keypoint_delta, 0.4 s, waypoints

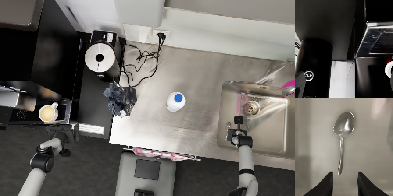R 495 1363 19, 8 98 19, 99 -7 -7, 25. L -366 1088 51, 4 79 61, -100 4 2, 90. Camera 1465, 0 99 16, 100 0 0

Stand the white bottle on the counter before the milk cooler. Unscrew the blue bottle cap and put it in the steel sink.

R478389519459503492532498501 L601536459526463552531465514
